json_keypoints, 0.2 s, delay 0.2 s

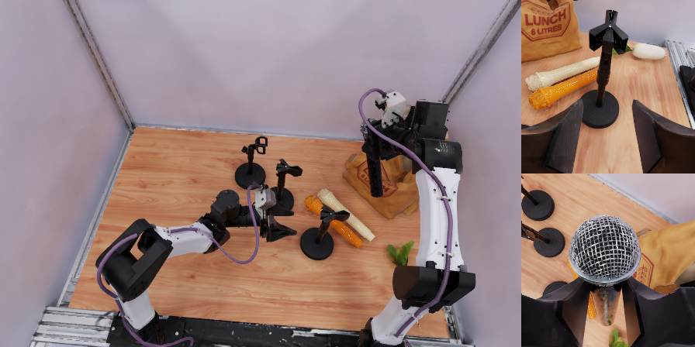R 456 -268 345, 72 39 -58, 51 -86 5, 36. L 288 -72 185, 13 -99 -1, -98 -13 13, 56. Camera -102 1 1002, 56 2 -83, 8 -100 2
{"right": {"points": [370.4, -313.9, 414.6, 442.0, -243.3, 343.4, 470.4, -291.7, 346.1]}, "left": {"points": [272.9, 47.2, 186.6, 250.9, -76.7, 189.7, 325.8, -66.9, 180.1]}}

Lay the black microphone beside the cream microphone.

{"right": {"points": [393.1, -301.0, 354.0, 451.1, -252.2, 259.1, 471.9, -283.1, 263.3]}, "left": {"points": [265.7, 62.4, 216.7, 267.2, -63.5, 215.3, 339.6, -39.5, 213.3]}}
